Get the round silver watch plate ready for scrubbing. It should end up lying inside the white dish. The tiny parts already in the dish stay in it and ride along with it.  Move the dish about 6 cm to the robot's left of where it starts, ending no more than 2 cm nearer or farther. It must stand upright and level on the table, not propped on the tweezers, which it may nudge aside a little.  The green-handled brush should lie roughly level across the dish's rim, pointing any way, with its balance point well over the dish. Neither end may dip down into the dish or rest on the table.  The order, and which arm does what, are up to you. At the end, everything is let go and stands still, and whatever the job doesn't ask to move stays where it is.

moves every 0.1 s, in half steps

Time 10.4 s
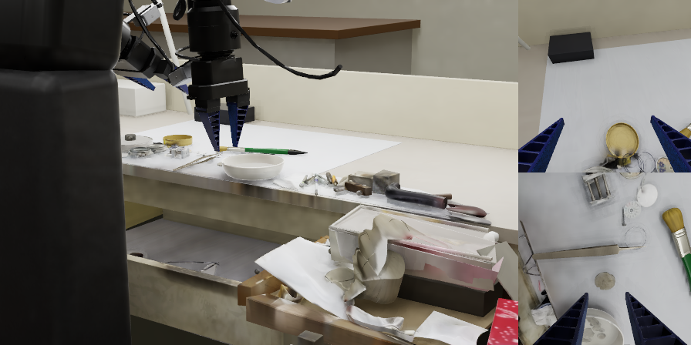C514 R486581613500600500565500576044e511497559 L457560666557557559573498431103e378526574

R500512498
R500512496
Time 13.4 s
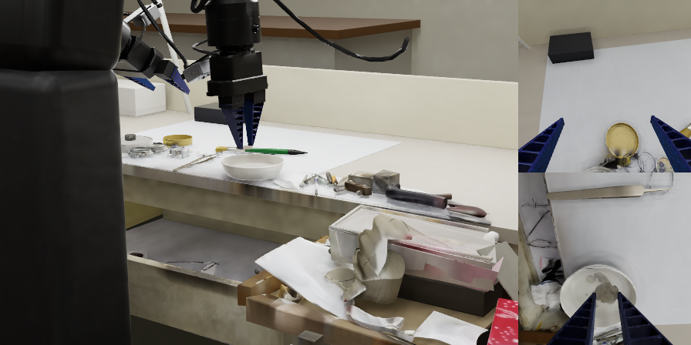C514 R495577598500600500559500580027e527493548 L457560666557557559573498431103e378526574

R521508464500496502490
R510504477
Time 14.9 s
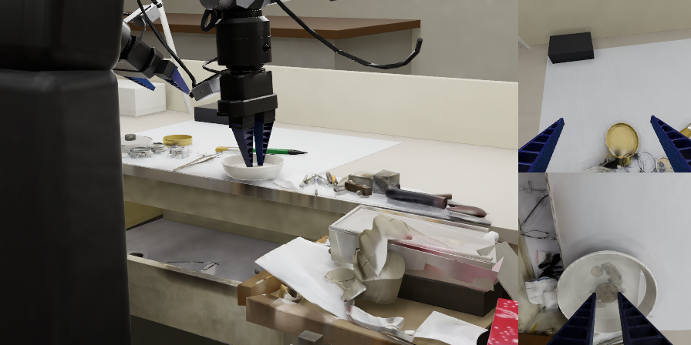C514 R498584593500600500558500581027e529495543 L457560666557557559573498431103e378526574

R500502500500498500520
R500502500500498500520
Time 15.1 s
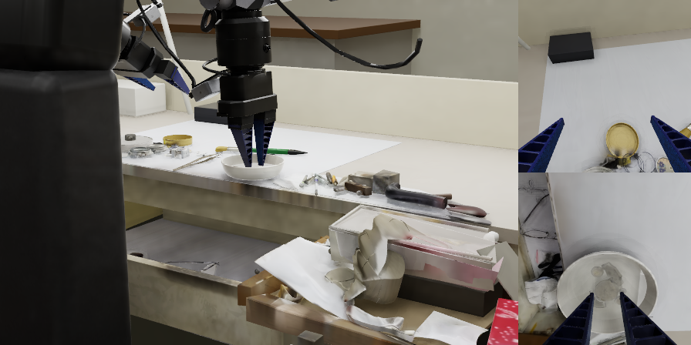C514 R498584593500600500558500582038e529496543 L457560666557557559573498431103e378526574

R500502500500500500514
hold
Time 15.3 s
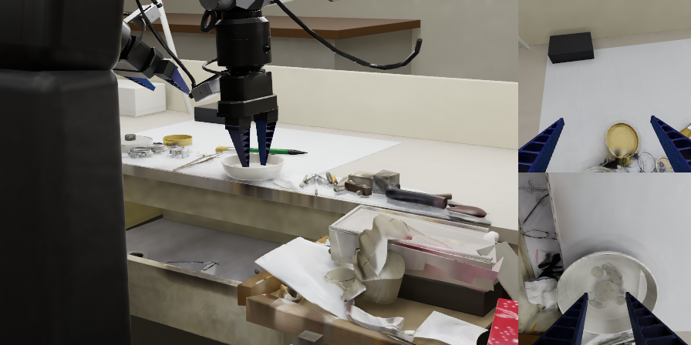C514 R498584593500600500558500582045e529496543 L457560666557557559573498431103e378526574

hold
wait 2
R487496509
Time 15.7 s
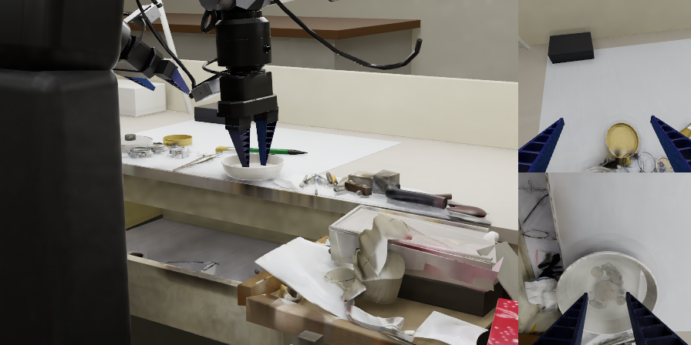C514 R498584593500600500558500582045e528496543 L457560666557557559573498431103e378526574

R471494520
R470492524
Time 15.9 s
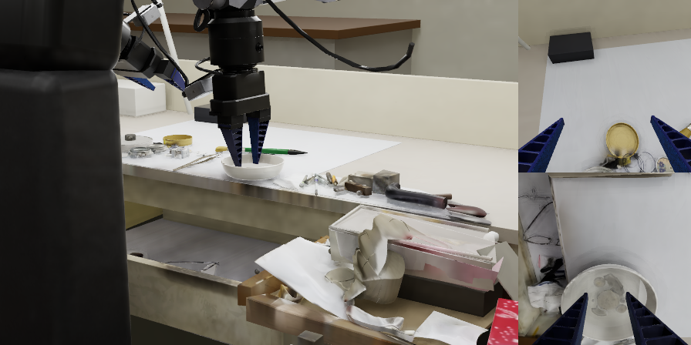C514 R494584595499600500558501582045e526496545 L457560666557557559573498431103e378526574

R476494522
R479496520
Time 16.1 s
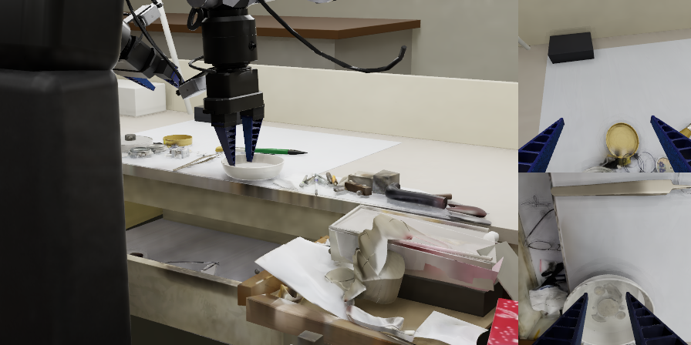C514 R492583597499600500558501582045e524497548 L457560666557557559573498431103e378526574

R479498518
R474498522
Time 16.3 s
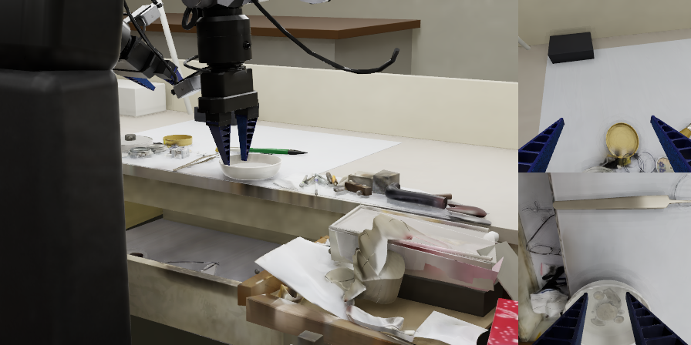C514 R489583599499600500558501582045e522497550 L457560666557557559573498431103e378526574

R466498527
R477498520
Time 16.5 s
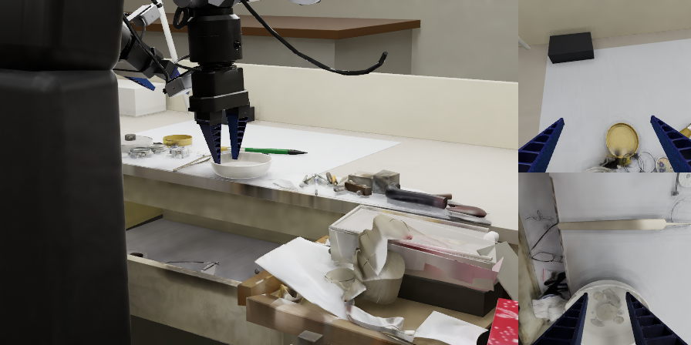C514 R486583601499600500558501582045e519497552 L457560666557557559573498431103e378526574

R483498515
R483498515
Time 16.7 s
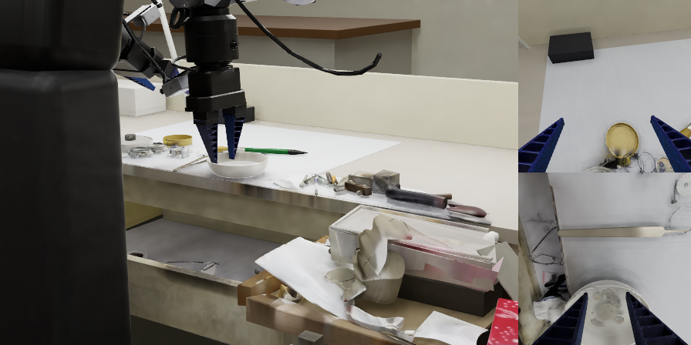C514 R484583602499600500558501582045e518497554 L457560666557557559573498431103e378526574

R479498518
R487498515
